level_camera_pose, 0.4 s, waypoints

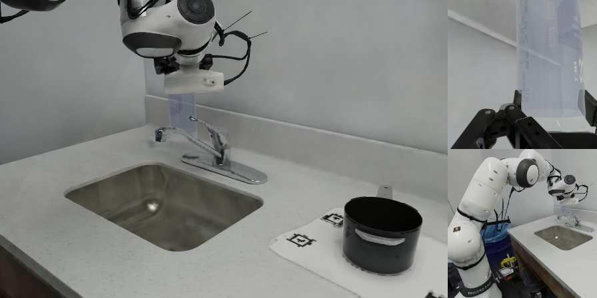R -113 170 1067, -19 49 85, -98 0 -22, 65. Camera 530, 0 33 94, 100 0 0
R472543517481549585402500478065

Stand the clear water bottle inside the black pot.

R471535516480547586403500477025
